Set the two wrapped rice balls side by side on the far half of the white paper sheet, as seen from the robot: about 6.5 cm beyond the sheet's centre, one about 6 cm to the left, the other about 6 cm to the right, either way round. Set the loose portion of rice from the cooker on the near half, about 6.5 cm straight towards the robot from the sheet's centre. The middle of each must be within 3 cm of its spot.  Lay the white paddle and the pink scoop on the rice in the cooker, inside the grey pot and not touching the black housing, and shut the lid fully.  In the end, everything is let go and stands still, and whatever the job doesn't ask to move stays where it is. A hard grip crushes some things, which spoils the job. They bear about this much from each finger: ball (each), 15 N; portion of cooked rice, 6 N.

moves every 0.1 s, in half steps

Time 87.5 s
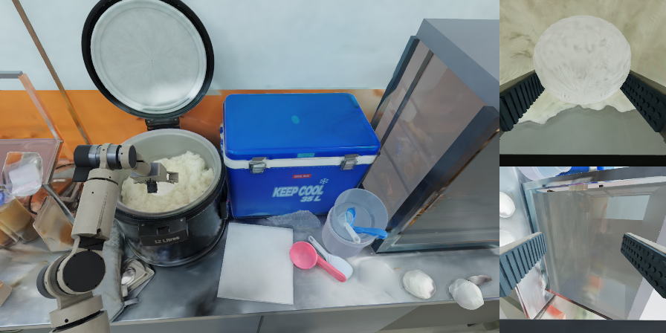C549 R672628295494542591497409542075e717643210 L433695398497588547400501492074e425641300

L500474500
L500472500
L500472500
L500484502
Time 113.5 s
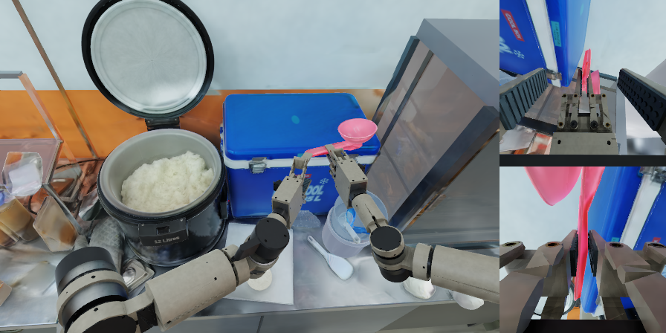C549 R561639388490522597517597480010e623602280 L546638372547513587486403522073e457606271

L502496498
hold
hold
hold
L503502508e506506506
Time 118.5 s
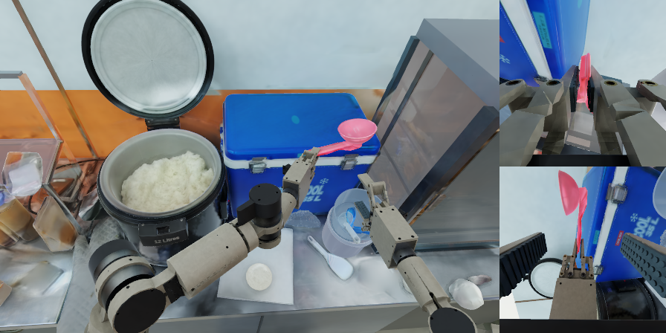C549 R570632349490522597517596479075e635591254 L552640386547514587488403522008e463615281

R500498494
hold
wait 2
L479486512502496498493e492496499
L420452548508486497493e470488498
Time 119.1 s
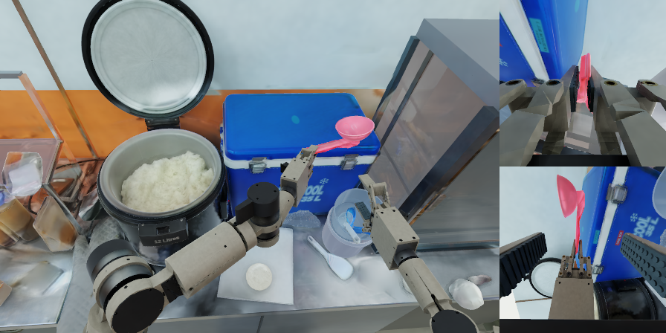C549 R570631349490522597516596479075e635591253 L548637389545512589487403520008e460614281

L339410586515474493493e440478495
L257380606517464489493e414472491
L189370604517454487493e393470484
L307426555511472493493e435486489
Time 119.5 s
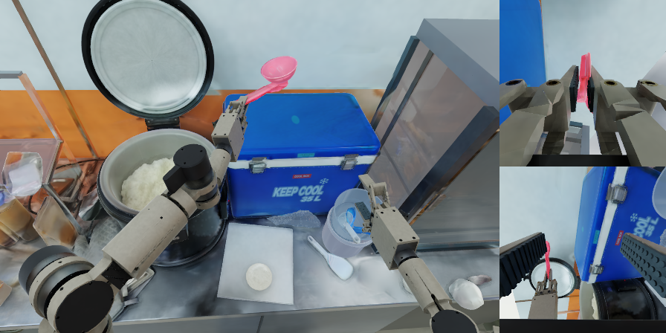C549 R570631349490522597517596479075e635591253 L498614409521499598477403504008e443609279

L280436539511470491493e427490486
L150424541511452485493e388490475
L268456520505468488493e427496482
L271480500505470488493e427502478
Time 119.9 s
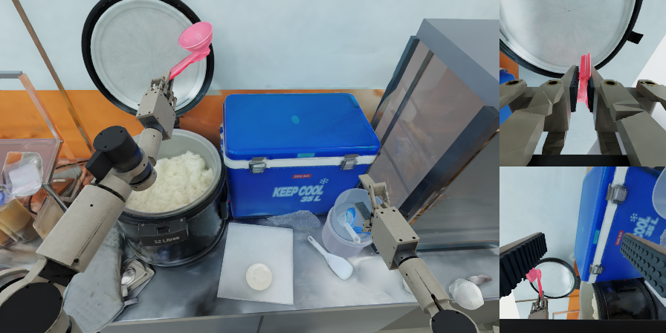C549 R570631349490522597517596479075e635591253 L444603415494493600470405491008e427608275

L170498483503458482493e394510468
L291506482501474488493e432508477
L320522472499478488493e441512479
L269546458497470484493e424520472
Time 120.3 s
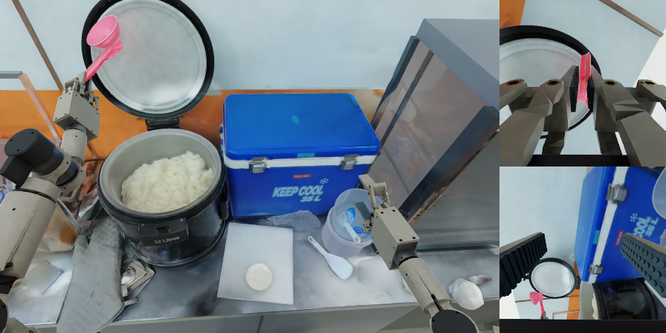C549 R570631349490522597517596479075e635591253 L392606410471494596463409483008e411610270

L297552454497474486493e434522475
L386536471499486492493e461514485
L459514489500494496493e486506495
L492504497
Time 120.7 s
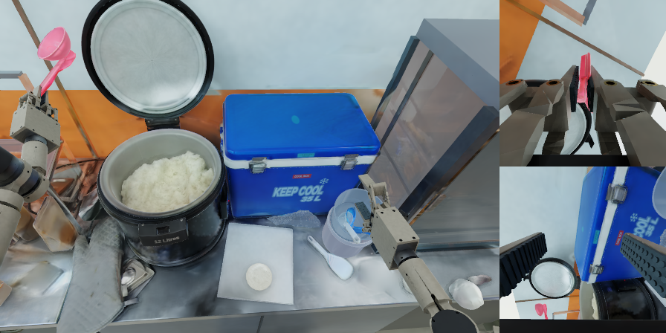C549 R570631349490522597517596479075e635591253 L371612405462497592460411480008e403613267

hold
hold
hold
L490506505498498504493e506500506
L459524515493492515493e516506525
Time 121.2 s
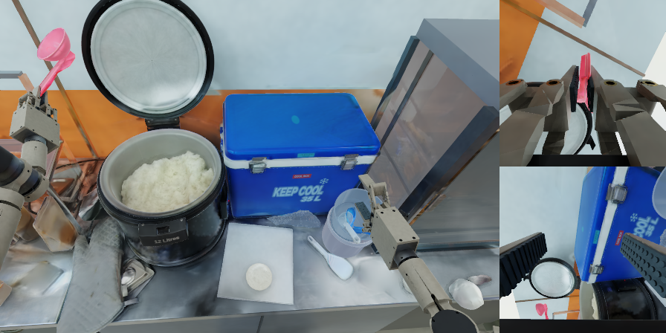C549 R570631349490522597517596479075e635591253 L368614405460497592463409481008e404614269

L424542524485484533493e526516550
L403552531476480550493e537530571
L403552535469480566493e548544586
L425540538466484578493e553560592
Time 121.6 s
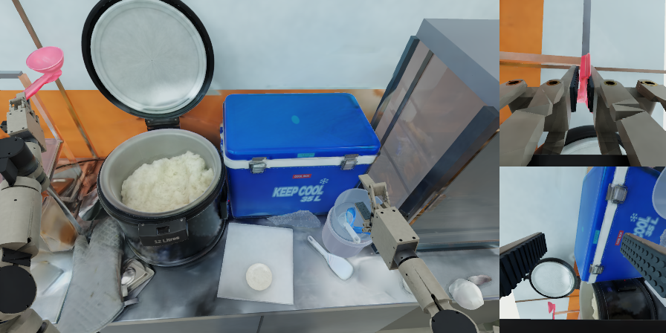C549 R570631349490522597517596479075e635591253 L349623412450494586505400497008e412621284

L462528547461490585493e555574591
L507522559457498587493e560584585
L551518568457504587493e555590572
L585526571460508581493e544586554
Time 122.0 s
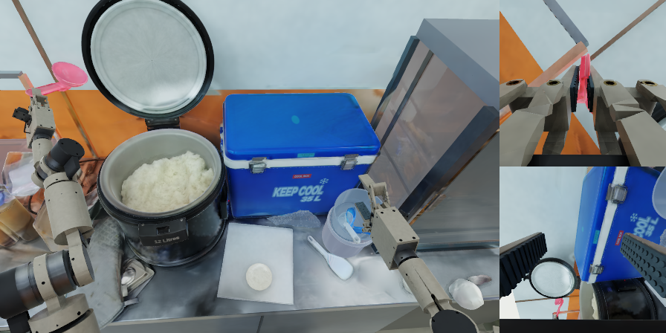C549 R570631349490522597517596479075e635591253 L353628425455490589564427524008e424638301

L597532566467510568493e539576539
L590528553474510552493e530564528
L560522533484506531493e515540513
L523510512495502512493e502516504
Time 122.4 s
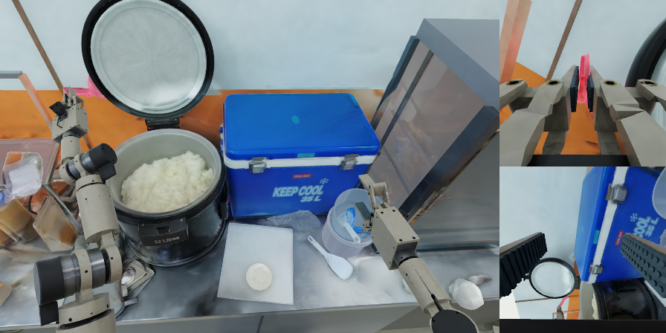C549 R570631349490522597517596479075e635591253 L368633434463491593585456529008e430649306

L504504502
hold
hold
hold
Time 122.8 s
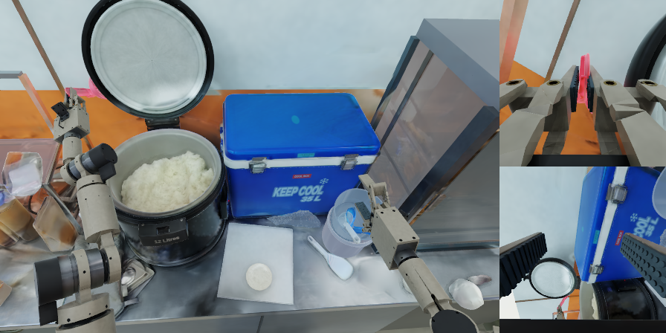C549 R570631349490522597517596479075e635591253 L368633434464491593585456529008e430649306

L510494503
L522488506502502500493
L518492505
L518494505502502500493
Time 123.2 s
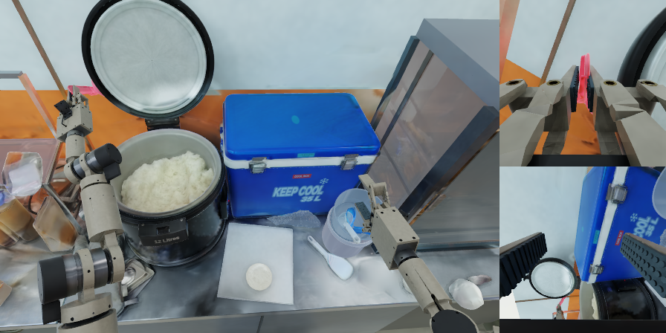C549 R570631349490522597517596479075e635591253 L371631435464490593585456528008e432650307

L523490508504502500493
L516492505
L516492503
L522486504502502502493
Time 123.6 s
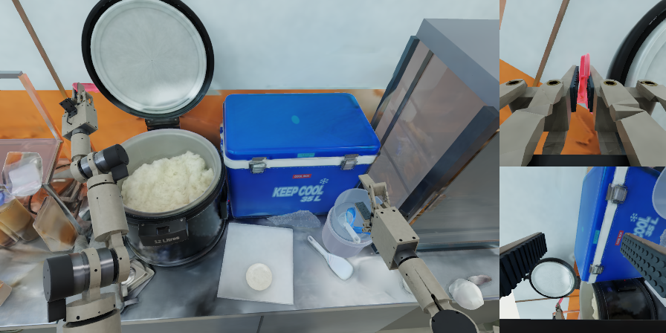C549 R570631349490522597517596479075e635591253 L375629436465488593586456526008e433650307

L516490503
L506488498498504498493
L504480494494506498493
L501474490492506497493
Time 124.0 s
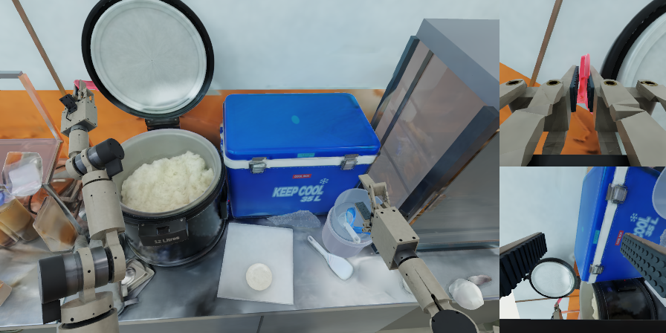C549 R570631349490522597517596479075e635591253 L377627436469491594587457525008e433646306

L499474488492506495493
L497472488494506496493
L497474488496506498493
L499478486496504498493
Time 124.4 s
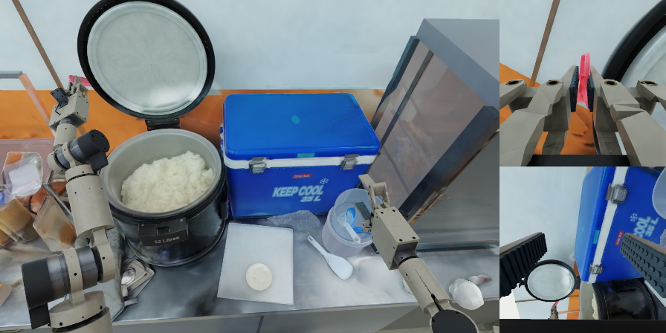C549 R570631349490522597517596479075e635591253 L376622433472496596587456523008e430640303

L499478486494504498493
L501478486494506500493
L499480486496504500493
L499480486496504500493
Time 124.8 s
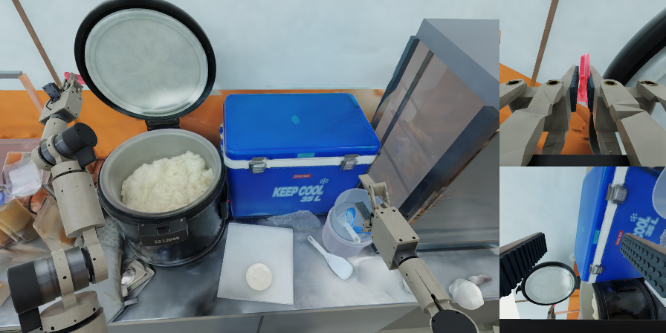C549 R570631349490522597517596479075e635591253 L377618430476501597587457522008e429636301

L499482486496504500493
L499488492
L500496498
hold
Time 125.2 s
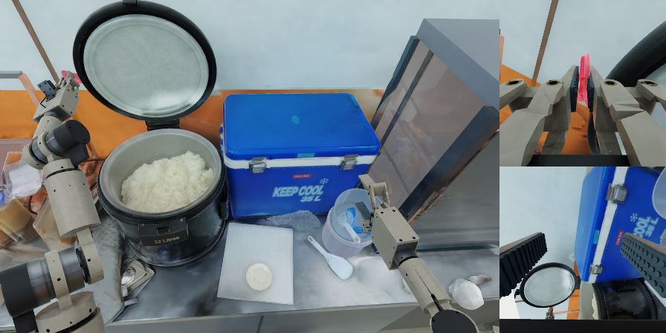C549 R570631349490522597517596479075e635591253 L376616429477502597588457522008e428635300

hold
hold
L472518498500496502493e490512503
L420550492498486502493e473526506
L409556489498484502493e471530506
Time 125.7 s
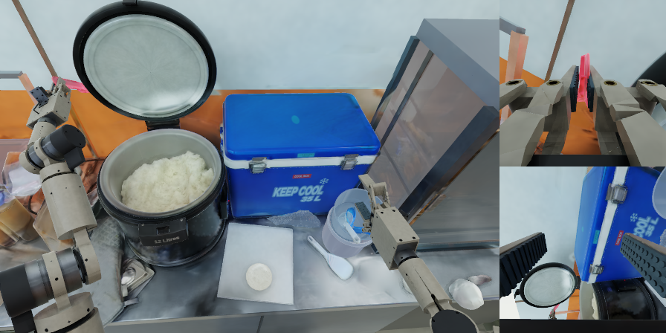C549 R570631349490522597517596479075e635591253 L366622427471502596587458527008e426637301

L456530495500492500493e486514503
L492508499
hold
hold
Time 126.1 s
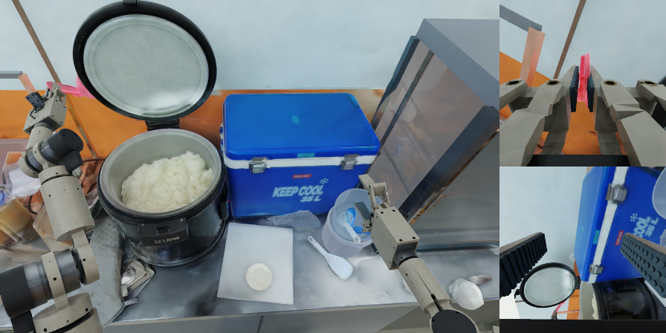C549 R570631349490522597517596479075e635591253 L363624427469502595586458529008e424638301

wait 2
L494494498504500494493e496494496
L479484488516496475493e495482490
L460474477530492454493e497466484
L447470464541486437493e496456476
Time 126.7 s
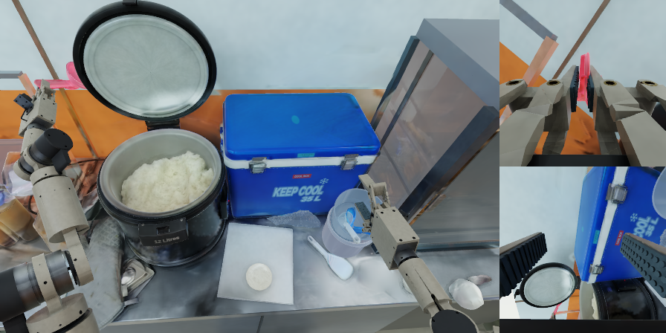C549 R570631349490522597517596479075e635591253 L357620424464495593571433524008e423633298

L436482451546482421493e494446467
L436504441549480414493e491444461
L445530432547476411493e491442455
L461556429539474415493e494446453
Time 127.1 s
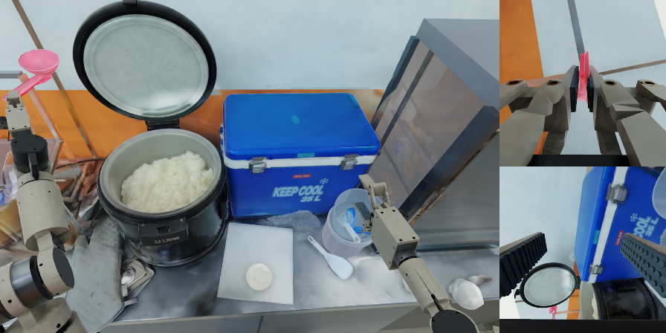C549 R570631349490522597517596479075e635591253 L344624410443494582512401500008e422622290

L485570433532476422493e493452455
L503574438523478434493e493460459
L512564453514484451492e494470467
L512540473506490470492e497484482
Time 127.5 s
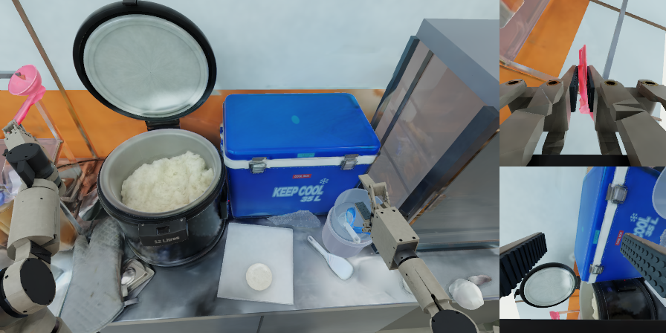C549 R570631349490522597517596479075e635591253 L344638399432510573469406484008e421614283

L505514490503496490493e499494492
hold
hold
hold
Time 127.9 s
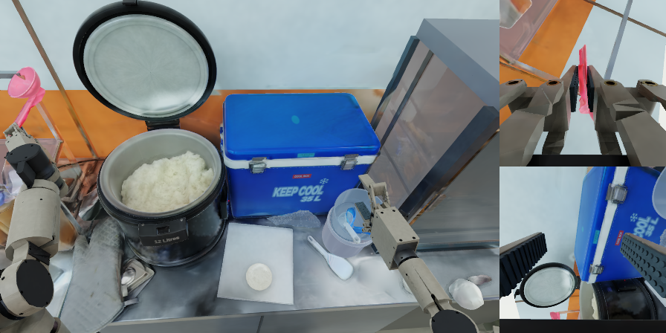C549 R570631349490522597517596479075e635591253 L344639398432510572467407483008e420614282

hold
hold
hold
L506498498502500494493e498496496
L524494496509496485493e503490490
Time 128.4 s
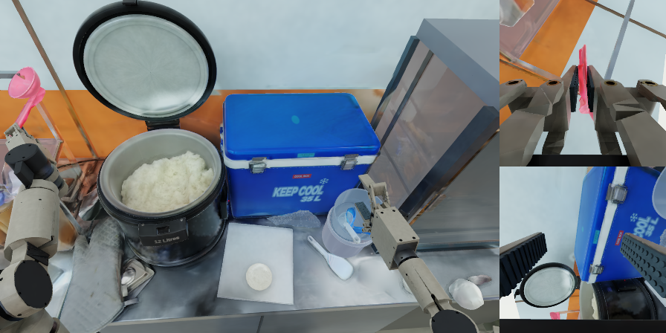C549 R570631349490522597517596479075e635591253 L345639397431512572464409481008e421613281

L551490492516490471493e507486485
L581496488517488457493e512480477
L612508483516490447493e514474471
L642522475511492441493e515472467
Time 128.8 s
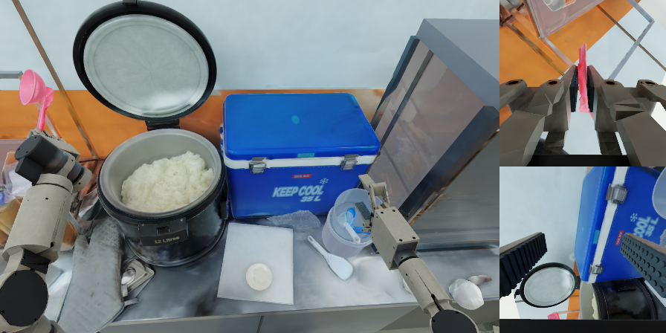C549 R570631349490522597517596479075e635591253 L365640394432528568438429467008e423608276

L673534463501496436493e513474465
L698540451491502437493e513474463
L710540436482508442493e513476463
L703534423480514450493e511480465
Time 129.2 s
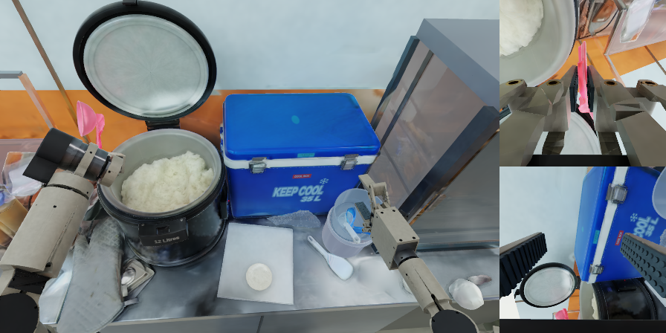C549 R570631349490522597517596479075e635591253 L408649381454562564411462473008e426603269

L677524421479516460493e506482468
L636516430482514473493e508488479
L580508456489508485493e505494488
L527500484496502496493e502498498
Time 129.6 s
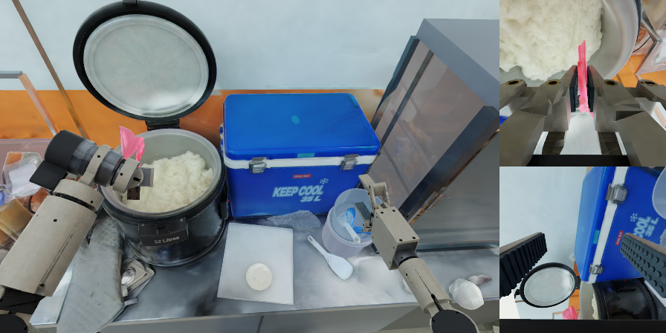C549 R570631349490522597517596479075e635591253 L432653369471575559404476484008e426601264

L504498498
hold
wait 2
L505512508496504498493e491510513
L522542528493512491493e473532542
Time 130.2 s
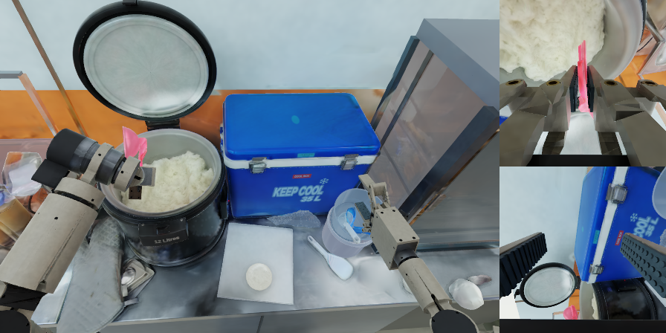C549 R570631349490522597517596479075e635591253 L434655371474577559403477487008e425604268

L533574545487518481493e451562568
L526596550484520475493e438586581
L511606545484514473493e436598575
L496594532486508475493e446592556
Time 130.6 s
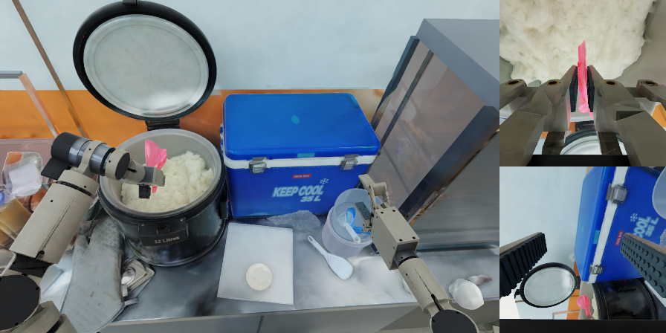C549 R570631349490522597517596479075e635591253 L437674380495585552400494500009e414619282

L491564517491504481493e463560531
L496526506497500492493e485524509
L498504500
hold
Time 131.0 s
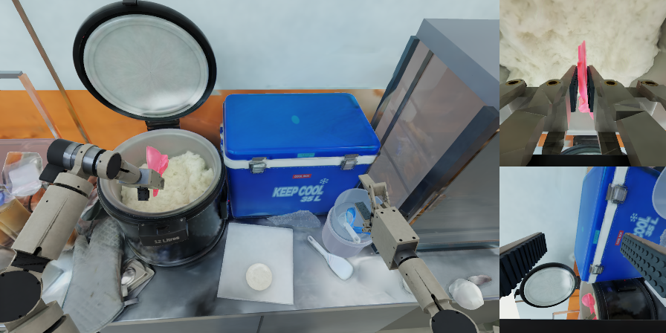C549 R570631349490522597517596479075e635591253 L437679382501587550400500501009e410626285

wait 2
L500512500
L500524500
L500528500
L500528500
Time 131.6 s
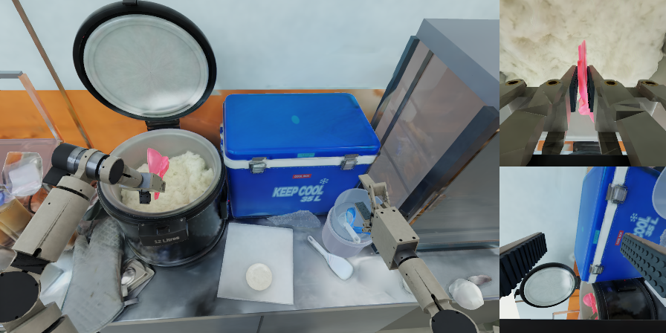C549 R570631349490522597517596479075e635591253 L437684382501586550400500501009e408628285

L500530498
L500524498
L500524500
L500528500
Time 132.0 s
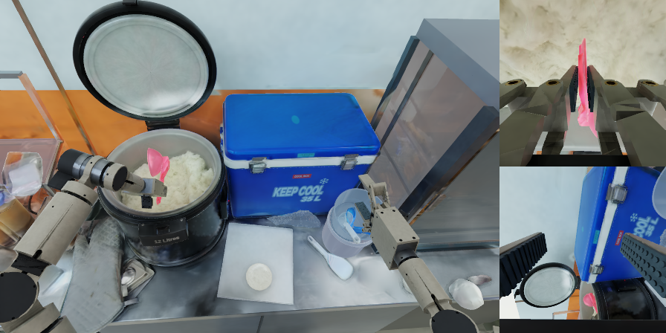C549 R570631349490522597517596479075e635591253 L437689382501586550400500501009e407629285

L498528500
L498528500
L500528498
L500524498
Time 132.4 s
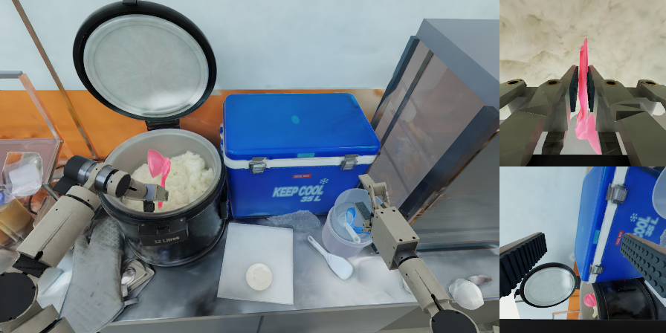C549 R570631349490522597517596479075e635591253 L437695382501586550400500501009e405631286

L498512500500500502532
L498504500500500502532
L500502500500500500527
L500500500500500500509
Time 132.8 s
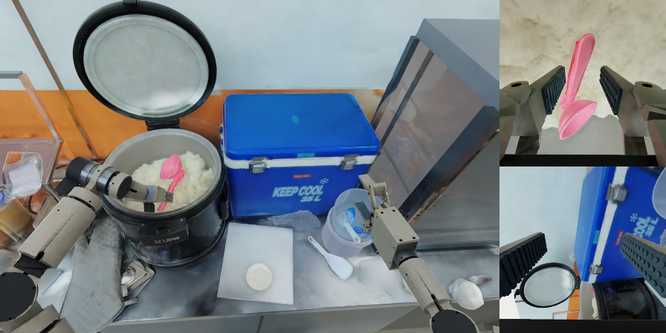C549 R570631349490522597517596479075e635591253 L437696382500586550400500501039e405632286

hold
hold
hold
L500488500500500500536
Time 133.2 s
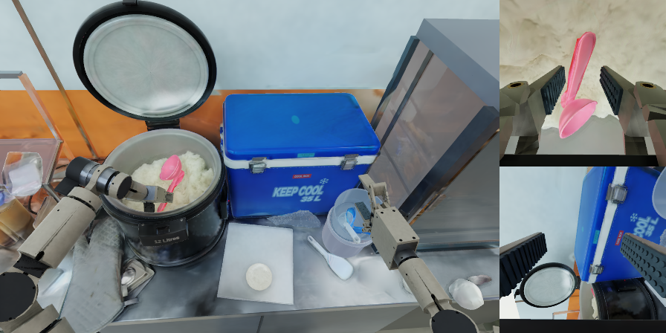C549 R570631349490522597517596479075e635591253 L437696382500587550400499501044e405631286

L500476500500500500536
L500472500500500500526
L502472500500500500508
L502472500
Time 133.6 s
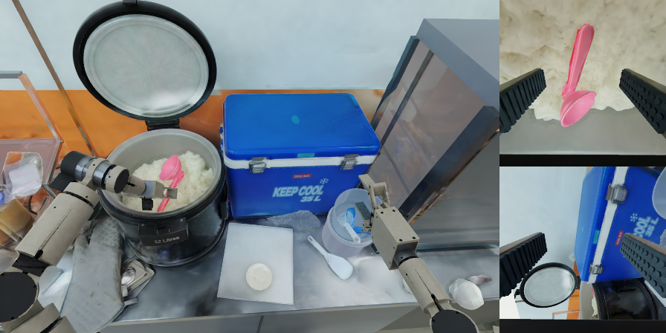C549 R570631349490522597517596479075e635591253 L436690381500587550400499501076e407629285

L500472500
L500470502
L500470502
L500484500
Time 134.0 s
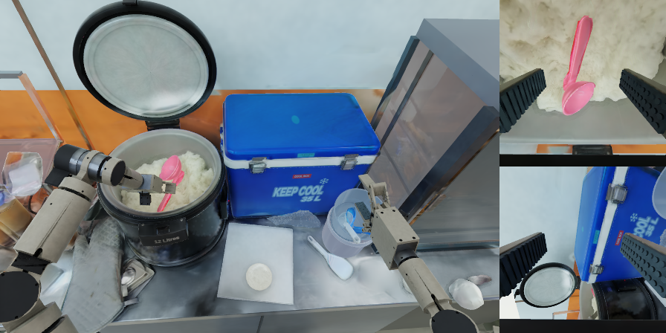C549 R570631349490522597517596479075e635591253 L436684382500587550400499501076e408628285

hold
hold
hold
R498502502500498498500e502500502
R491506509500492496500e506500506
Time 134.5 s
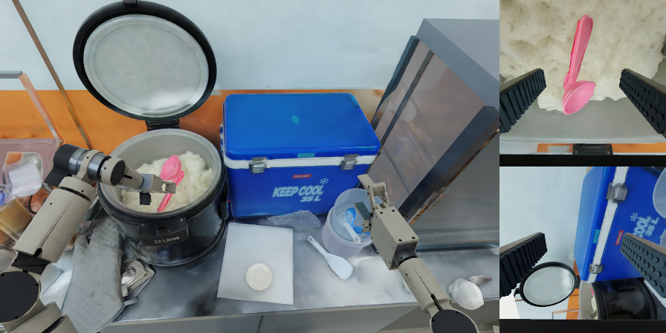C549 R569632349488522597518596480075e635591254 L436684382500587550400499501076e408627285

R485512519499486492500e509500515
R480518525497482488500e512500523
R474526528495478482500e516502529
R472538528496472478500e519502534
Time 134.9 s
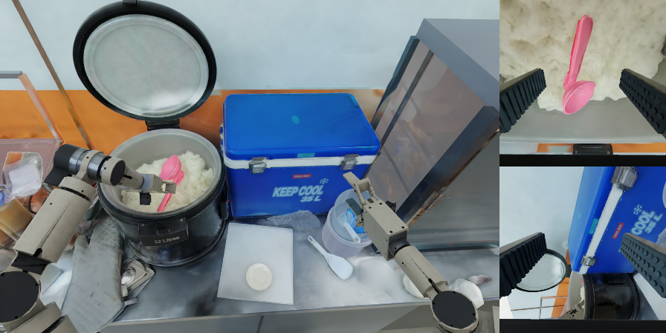C549 R563637354476527593532593482075e639591259 L436684382500587550400499501076e408627285

R474554526494468475500e525504538
R480570523490464471500e529506542
R485584513488462469500e531508543
R496600502489460467500e531510544
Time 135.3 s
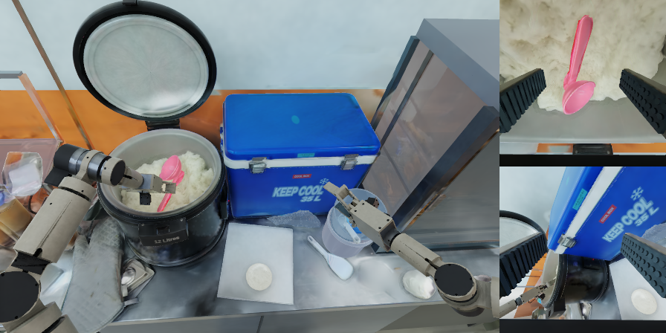C549 R559653357458541581557582489075e645592268 L436684382500587550400499501076e408627285

R505614490485458465500e533512547
R520626477483458465500e533514547
R529632462481458466500e533516543
R542632449479458466500e533518541
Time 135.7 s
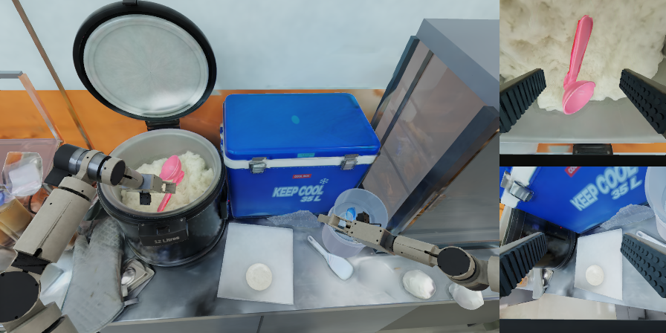C549 R563681350448563558578562502075e651595277 L437684382500587550400499501076e408627285

R551626438476458468500e531518539
R557618432476462474500e529518534
R560602430478468478500e530518532
R557586432479472480500e524516526
